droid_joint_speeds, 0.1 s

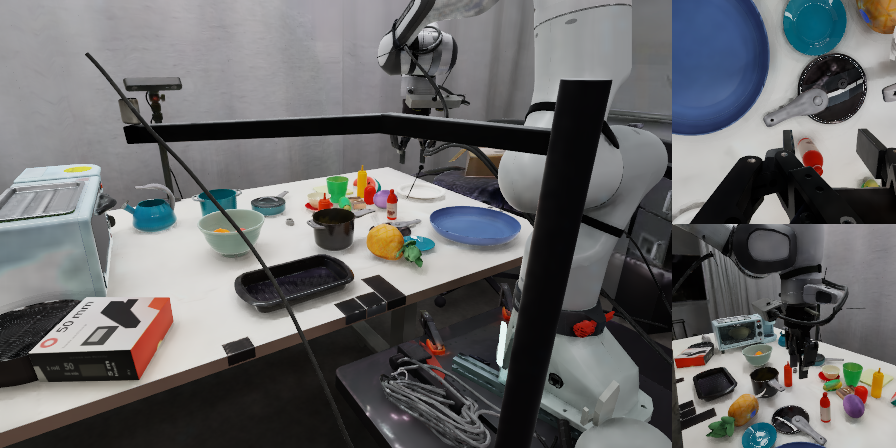R joints -4 14 -13 -109 6 119 -5, 571 -161 208, -6 5 -100, 25 97 3, 55. Camera -338 570 485, 82 -44 -38, -48 -88 0

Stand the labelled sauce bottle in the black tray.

[0.01, 0.23, 0.02, 0.18, 0.00, 0.08, 0.00, 0.37]
